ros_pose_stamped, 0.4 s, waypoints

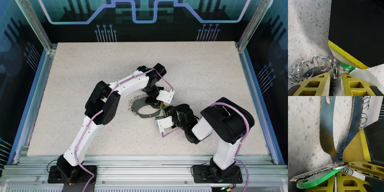R 306 -106 18, 71 46 -53, 46 25 85, 3. L 329 -77 23, -18 -37 -91, -92 40 2, 15. Camera -159 -2 953, 50 1 -86, 0 -100 -1
right_pose: {position: {x: 0.3064, y: -0.1058, z: 0.0181}, orientation: {x: 0.431, y: 0.760, z: 0.432, w: 0.224}}
right_gripper: {position: 0.0031}
left_pose: {position: {x: 0.3291, y: -0.0770, z: 0.0229}, orientation: {x: 0.538, y: -0.816, z: 0.109, w: 0.181}}
left_gripper: {position: 0.0149}

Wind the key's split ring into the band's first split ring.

right_pose: {position: {x: 0.3064, y: -0.1059, z: 0.0181}, orientation: {x: 0.432, y: 0.759, z: 0.432, w: 0.225}}
right_gripper: {position: 0.0000}
left_pose: {position: {x: 0.3300, y: -0.0771, z: 0.0259}, orientation: {x: 0.539, y: -0.815, z: 0.118, w: 0.177}}
left_gripper: {position: 0.0157}
